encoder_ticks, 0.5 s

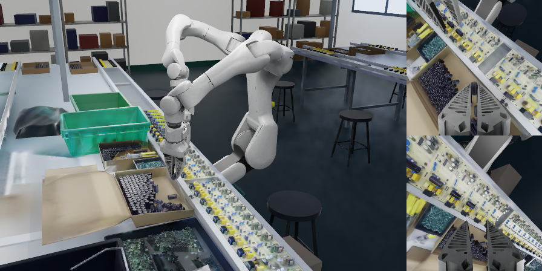R joints 33 -19 -124 -105 -26 34 27, 421 99 139, 9 32 -94, -63 75 19, 52. L joints -36 46 155 -74 -27 -40 -53, 501 291 110, -6 -26 -96, -73 67 -13, 16. Camera 906 1753 826, -32 -88 -34, -94 34 0
2420,1828,642,851,1752,2435,2358,52,1636,2575,3815,1201,1738,1592,1446,16

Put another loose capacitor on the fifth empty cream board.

2356,1680,693,745,1184,2401,2040,53,1629,2796,3688,1081,2222,1378,1788,12
